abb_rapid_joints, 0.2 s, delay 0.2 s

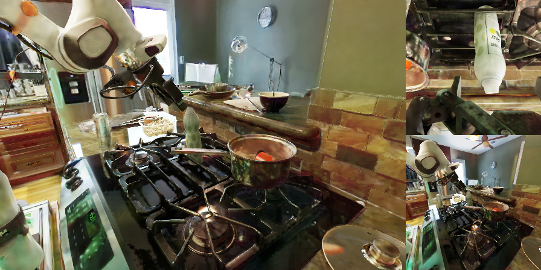R joints 1 -34 7 -162 -2 165 8, 472 50 235, 60 1 -80, -2 100 0, 87. Camera 175 -537 387, 52 78 -35, 83 -56 -1
MoveAbsJ [0.6,-34.2,6.5,-162.1,-1.9,164.7,7.6], vmax, fine, tool0;
g_MoveTo 87.3;

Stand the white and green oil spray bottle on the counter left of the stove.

MoveAbsJ [-2.4,-22.3,8.4,-159.7,-3.2,173.9,8.0], vmax, fine, tool0;
